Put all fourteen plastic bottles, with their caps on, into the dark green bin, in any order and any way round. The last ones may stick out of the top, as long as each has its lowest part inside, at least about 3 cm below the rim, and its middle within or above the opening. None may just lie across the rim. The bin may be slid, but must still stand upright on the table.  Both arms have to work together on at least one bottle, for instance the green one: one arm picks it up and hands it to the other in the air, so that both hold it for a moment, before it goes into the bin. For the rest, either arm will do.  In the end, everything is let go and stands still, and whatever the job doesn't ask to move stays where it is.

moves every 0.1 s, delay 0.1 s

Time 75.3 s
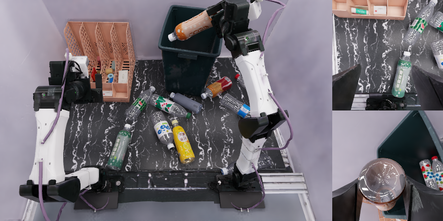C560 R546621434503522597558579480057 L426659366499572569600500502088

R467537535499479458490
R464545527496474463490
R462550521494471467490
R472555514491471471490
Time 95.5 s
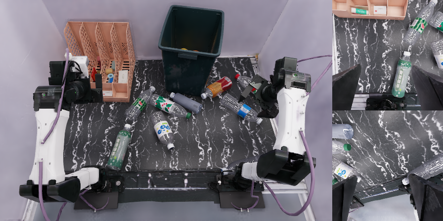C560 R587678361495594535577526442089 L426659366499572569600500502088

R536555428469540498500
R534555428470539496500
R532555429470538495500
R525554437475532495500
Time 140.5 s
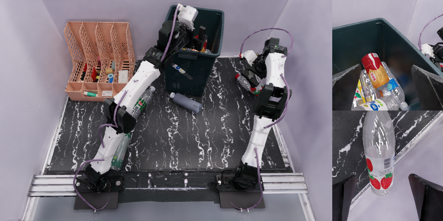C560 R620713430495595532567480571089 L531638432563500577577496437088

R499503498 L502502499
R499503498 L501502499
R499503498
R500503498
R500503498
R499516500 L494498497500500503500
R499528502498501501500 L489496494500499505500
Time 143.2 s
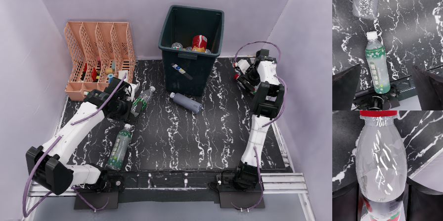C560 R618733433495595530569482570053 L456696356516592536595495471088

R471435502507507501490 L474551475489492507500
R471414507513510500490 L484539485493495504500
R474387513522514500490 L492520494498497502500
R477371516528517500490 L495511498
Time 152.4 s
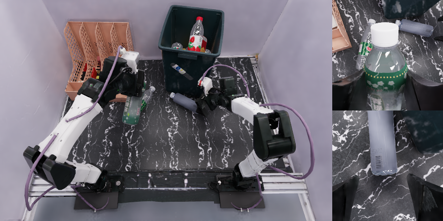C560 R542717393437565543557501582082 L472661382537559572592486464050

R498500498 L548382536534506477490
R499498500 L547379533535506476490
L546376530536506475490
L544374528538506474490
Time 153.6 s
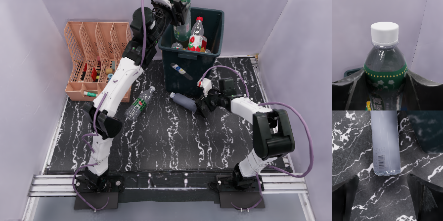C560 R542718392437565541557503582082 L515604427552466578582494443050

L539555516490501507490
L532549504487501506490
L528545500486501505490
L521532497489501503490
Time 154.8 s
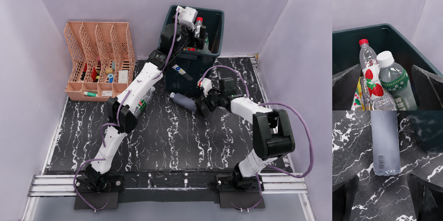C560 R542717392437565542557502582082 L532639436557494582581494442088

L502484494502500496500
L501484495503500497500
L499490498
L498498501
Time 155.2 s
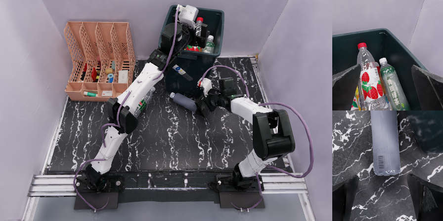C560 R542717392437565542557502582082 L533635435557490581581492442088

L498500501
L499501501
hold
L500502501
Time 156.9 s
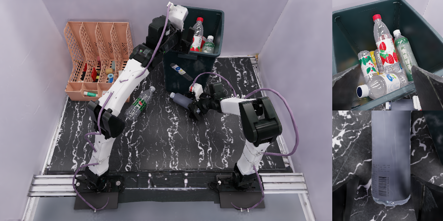C560 R534732395435567536553505585082 L512636423552520583585502447088

R496498513504501501500 L417562451466491521500
R497500510 L427586461461490521500
R497501508 L437601470459489519500
R497501507 L442605473458488517500
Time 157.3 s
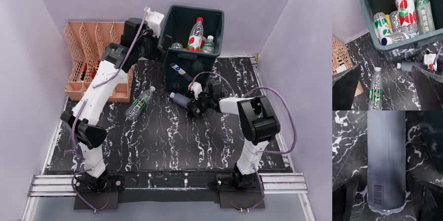C560 R533732398435565539553503585082 L488645410539548579589504454088

R498502506 L444604472459489517500
R499503503 L446596472462489518500
R500503501499500500460 L456597478467496523500
R500501500499500500460 L466604483470503528500
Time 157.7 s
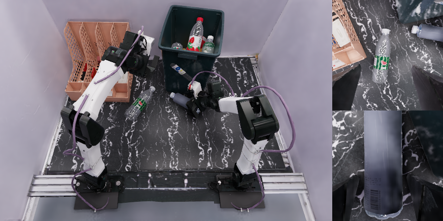C560 R533732399435565540554502584078 L472673404521578559593504463088

R500500500500500500460 L482606490475511530500
R500500499500500500460 L492600495480516529500
R503497494497500499460 L497573496487513521500
R505493488494500498460 L501550497492509512500
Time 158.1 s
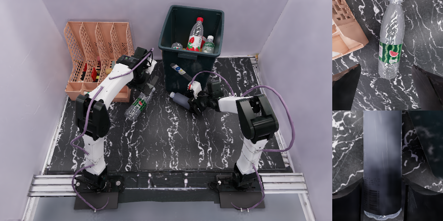C560 R533732400435565540554502584046 L467706402500594535586517452088

R511480477489502496490 L499526498496505506500
R517467467485504493490 L497512500498502504500
R526456451479509489490 L496509499498501503500
R533449441476513485490 L496510497497501503500
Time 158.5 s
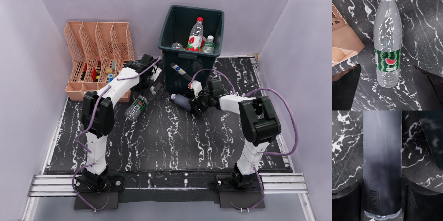C560 R534728395438570535555507583046 L468709402499594535584519449088

R542449435474520482490 L495510496496501503500
R551453431471525479490 L495510495496501504500
R558455432472531477490 L495509495496501503500
R562454435474536475490 L496508495496501503500
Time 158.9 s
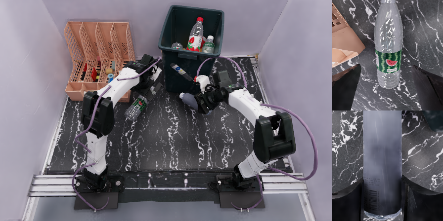C560 R544709384454583532570511571046 L468710402499594535583520449088

R564448445481541475490 L497506495496500502500
R565442455488545476490 L497503495497500502500
R561435478500548482490 L498500496
R557430496511550486490 L499498499
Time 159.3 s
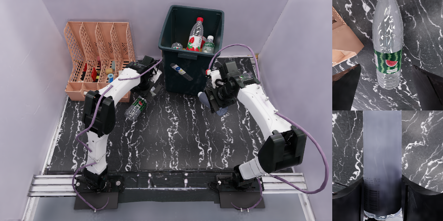C560 R558691374482592534591502542046 L467712401497595532583520448088

R550426513520548492490 L500497500
R543424523527546497490 L501497501
R534421531531541502490 L501497502
R528421537534537505490 L501497502
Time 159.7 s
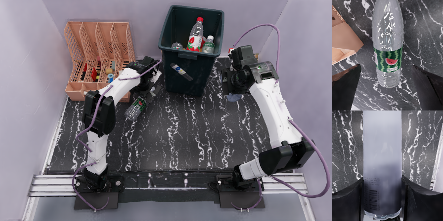C560 R568668380505583556600494500046 L467713400496595531583520447088

R515420545535531509490 L501497502
R505421554536526511490 L501497502
R491426561535518513490 L501497502
R479428565535512514490 L501497502
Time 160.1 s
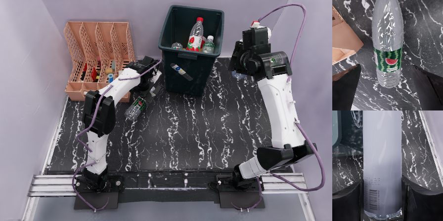C560 R570641396516558580595512472046 L467713400496595531583520447088

R465437569533506515490 L501497502
R458442572531504515490 L501497502
R454463575526503512490 L501497502
R452481577521503509490 L501497502
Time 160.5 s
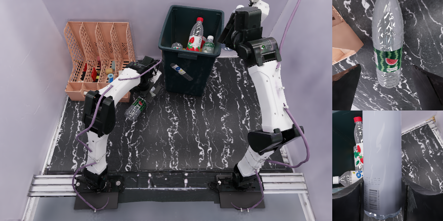C560 R558627415511537592592531476046 L467713400496595531583520447088

R460514574511504502490 L501498502
R468536571504505495490
R485558555495507487490
R498569542489508480490
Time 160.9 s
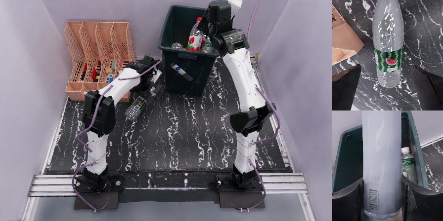C560 R542634438510530595591535479046 L467712401496595531583521447088

R509567522485507476490
R514557510485505475490
R515540500487504479490
R513525496491503484490
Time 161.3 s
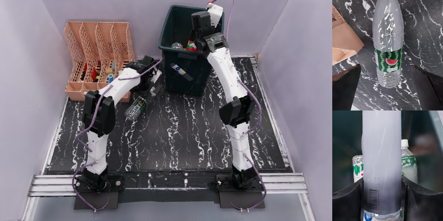C560 R541658447520542589595513473046 L467712401496595531583521447088

R510515496494503488490
R509509496496502491490
R509507497496502493531
R509507497497502494531
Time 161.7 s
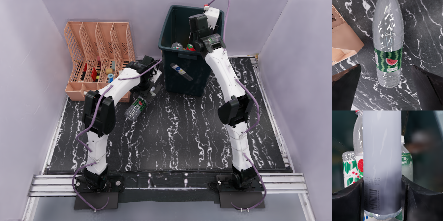C560 R541660447522543588596508472047 L467712401496595531583521447088

R509506497497503494530
R509506497497503494500
R508502498498502495500
R505502498499501497500
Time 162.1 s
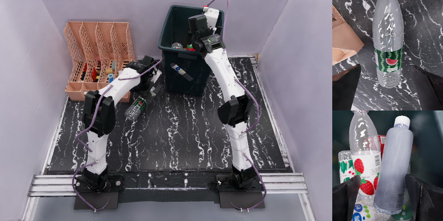C560 R543661446524544587596505471076 L467712401496595531583521447088

R503501499
hold
R500496500
R500492500
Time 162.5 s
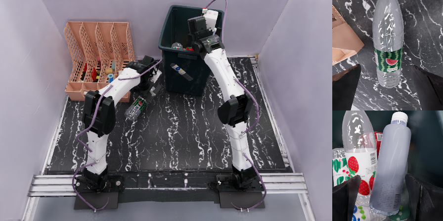C560 R543663446526545585596501470076 L467712401496595531583521447088

R499492500
R499493500
R499493500
R500494499
R500494499
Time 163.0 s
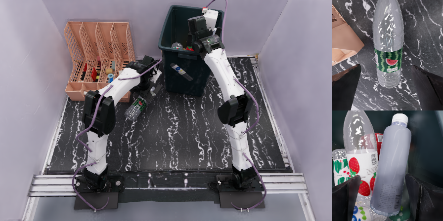C560 R543663446526545586596501470076 L467712401496595532583521448088

R500495499
R500494498
R500494498
R497486501504499503500 L499501499505501496500
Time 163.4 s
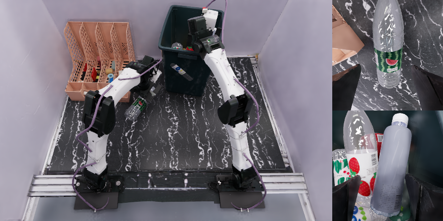C560 R543663446526545586596501470076 L467712401496595532583521448088

R495480505507498505500 L498503498510502493500
R492466505511495507500 L497508498515503491500
R489452505515491509500 L498505501519503488500
R489442490513486507500 L503508513519503488500
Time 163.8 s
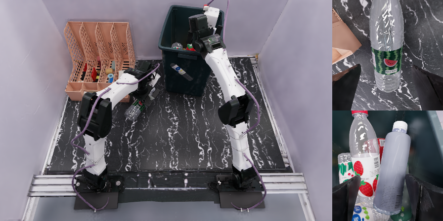C560 R542657447523539589596507472076 L465717398500592538583522448088

R493437477510482503500 L507516521517503488500
R506448454501479498500 L509525526512503491500
R517462438494478494500 L509534524507503494500
R528489426486479494512 L508535520504502496500
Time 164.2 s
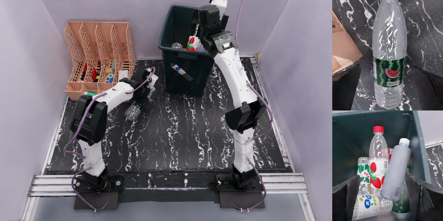C560 R542638438509532594598513486076 L466720402507586550584522451088

R534507421481481494512 L506539515
R535528420477483495510 L503530506
R534540422476485496500 L501520502
R532555425474487495500 L500514498
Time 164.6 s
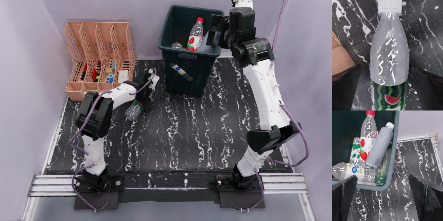C560 R556631412498540592600508498088 L468727408508584553584523451088

R532561426473488495500 L499513496498502499500
R531564428474490495500 L498514495497502500500
R531565430475492496500 L498514494496502500500
R527562437478495497500 L498513494496501500500
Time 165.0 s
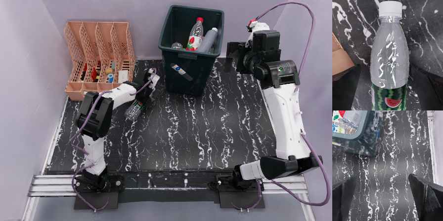C560 R569643388496556582600504502088 L468727408509583554584522451088

R523555445480496498500 L499510495497501500500
R515543462484497499500 L499507496498501500460
R509534477487498500500 L500503498499501500460
R503526491490497501500 L500500501500500500460
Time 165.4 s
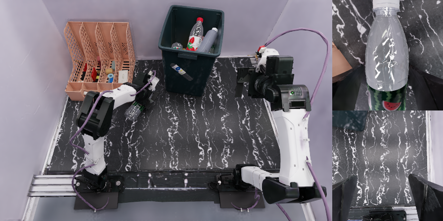C560 R578654370499566575600501501088 L467730407510585551584521449067

R499522498491497501500 L500498502501500500460
R498518501492497502500 L499492498499499500460
R497515502492497502500 L497486494497498501460
R497515502492497502500 L496464491498494499490
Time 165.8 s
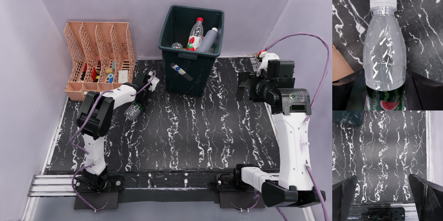C560 R579656368499567574600500502088 L467730407510585551583521449054

R497515502493498502500 L495442489498490496490
R498514503493498501500 L494411494505483490490
R498511502495499501500 L495383501513478485490
R499506501497499501500 L495367510520477481490
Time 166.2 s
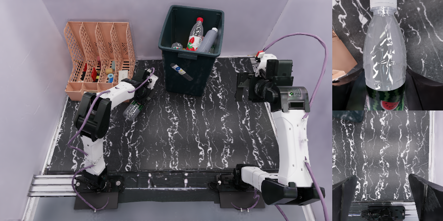C560 R579659369497571571600502503088 L467721404509587549587517454054

R500502500 L493366513524478481490
L491373513524479480490
L490381511524480480490
L494382509525483478490
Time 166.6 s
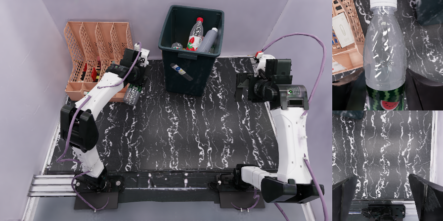C560 R579660369496572569600503504088 L467685410514571569596508472054

L497378509528485477490
L505373507530490476490
L512369507533494475490
L521366507535499474490
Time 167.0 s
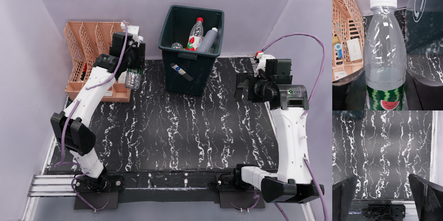C560 R579660369496572569600503504088 L468657415517550585598494483054

L529366505537502473490
L537367505539506473490
L544373507540509474490
L552390516540510476490
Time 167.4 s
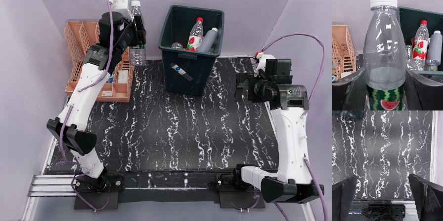C560 R579660369496572569600503504088 L474622419525514596596480478054

L556402522541511478490
L564435531538510483490
L569462535535509487490
L570505533522508495490
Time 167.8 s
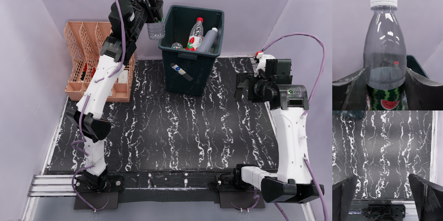C560 R579660369496572569600503504088 L491603431533477592589475462054

L568533528510507501490
L559547515500506507490
L550545503495506508490
L541537493493506508490
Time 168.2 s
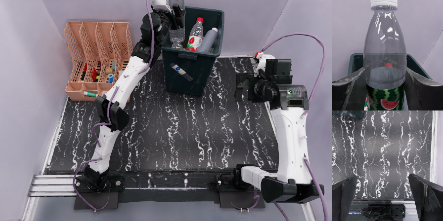C560 R579660369496572569600503504088 L512623445540476588587480455054

L536533489492505508490
L528524489494504506490
L523518491495504505490
L514506492498502503490
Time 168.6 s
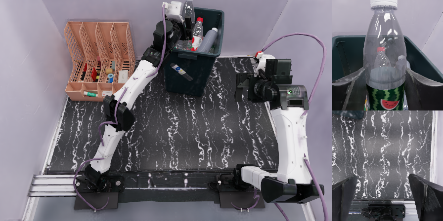C560 R579660369496572569600503504088 L522636444546488588586483452054

L507495493
L504488492501501499536
L503484491502501499536
L503484491502501498533
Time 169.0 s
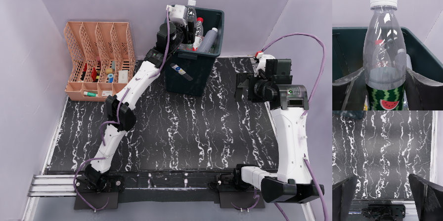C560 R579660369496572569600503504088 L524640444547492588586484452070

L503485491
L503486492
L502487493
L501488495
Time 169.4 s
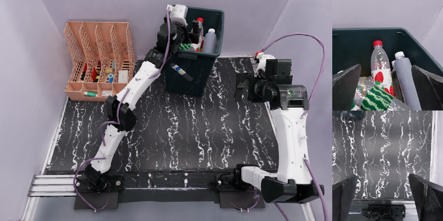C560 R579660369496572569600503504088 L525638443548490587586484451088

L499493498
L498498500
L498501501
L498502501
